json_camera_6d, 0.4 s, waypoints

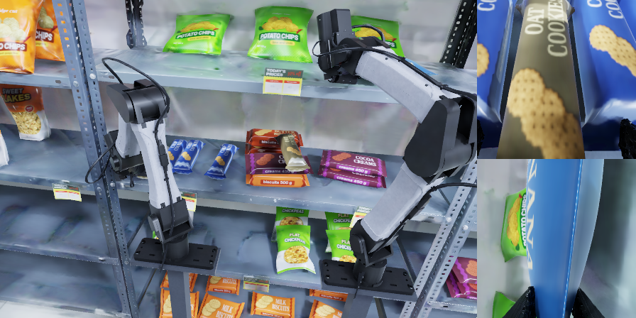R 312 -251 860, 58 -19 79, -7 96 27, 26. L -311 25 1128, 14 4 99, 99 7 -14, 92. Camera 636, 3 -87 -50
{"right": {"position": [0.312, -0.251, 0.860], "rotation": [0.809, 0.213, -0.548, -0.067, 0.959, 0.274], "gripper": 0.026}, "left": {"position": [-0.311, 0.025, 1.128], "rotation": [0.072, -0.997, 0.035, 0.987, 0.067, -0.143], "gripper": 0.092}}

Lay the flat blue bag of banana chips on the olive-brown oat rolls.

{"right": {"position": [0.315, -0.250, 0.862], "rotation": [0.796, 0.227, -0.561, -0.075, 0.957, 0.281], "gripper": 0.000}, "left": {"position": [-0.319, 0.021, 1.136], "rotation": [0.084, -0.996, 0.015, 0.992, 0.082, -0.098], "gripper": 0.094}}
